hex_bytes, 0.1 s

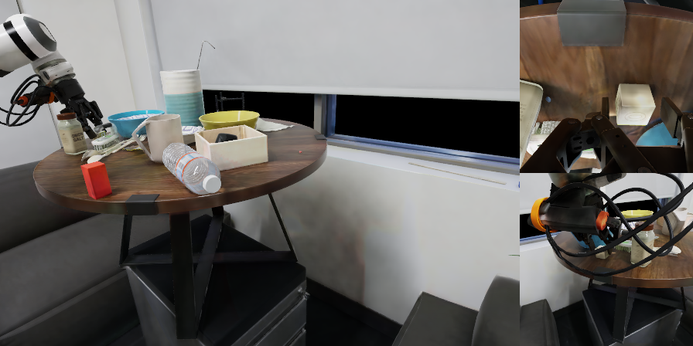R -511 195 889, 40 91 -2, 6 0 100, 53. Camera 221, -2 37 93, 100 4 0

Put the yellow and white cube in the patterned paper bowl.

800800800800800800736
